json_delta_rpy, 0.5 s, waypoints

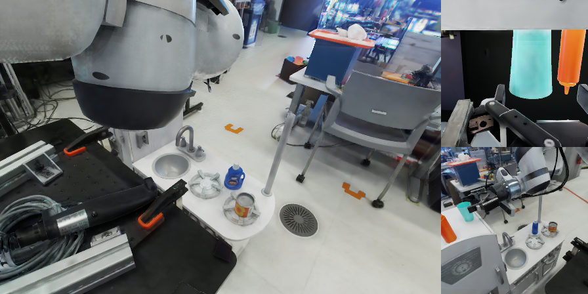R 648 396 450, 1 100 -4, -100 1 0, 85. Camera 166 -335 675, 64 46 -61, 64 -76 10

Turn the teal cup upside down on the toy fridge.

{"arm": {"position": {"x": 11.3, "y": 8.8, "z": -38.4}, "rotation": {"roll": 1.7, "pitch": 0.2, "yaw": 0.1}}}
